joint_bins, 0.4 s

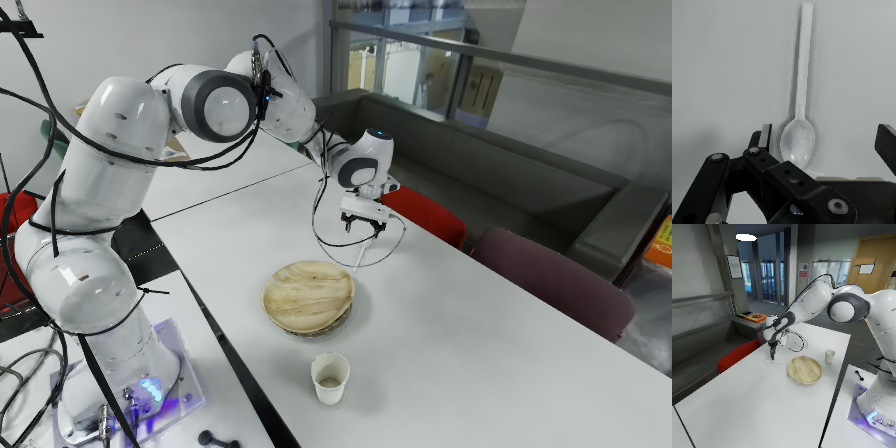R joints 12 38 -9 -98 14 134 -41, 661 50 74, -4 5 -100, -59 81 6, 80. Camera 100 -527 747, 49 62 -62, 80 -61 2

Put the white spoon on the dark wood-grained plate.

126 145 131 130 131 146 127 232
